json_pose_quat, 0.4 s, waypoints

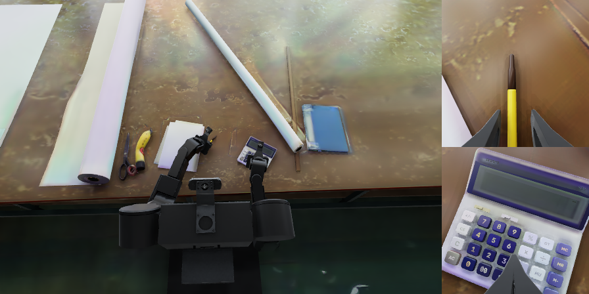R 398 -240 57, 60 -12 -79, -21 -98 -1, 0. L 517 8 16, 49 -43 -76, -66 -75 1, 29. Camera -150 -34 1213, 47 -2 -88, -3 -100 1
{"right": {"position": [0.398, -0.240, 0.057], "rotation": [0.029, 0.940, -0.103, 0.324], "gripper": 0.000}, "left": {"position": [0.517, 0.008, 0.016], "rotation": [0.126, 0.878, -0.329, 0.323], "gripper": 0.029}}

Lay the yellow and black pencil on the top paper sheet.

{"right": {"rotation": [0.029, 0.940, -0.102, 0.324]}, "left": {"position": [0.516, 0.012, 0.007], "rotation": [0.120, 0.880, -0.328, 0.322], "gripper": 0.030}}
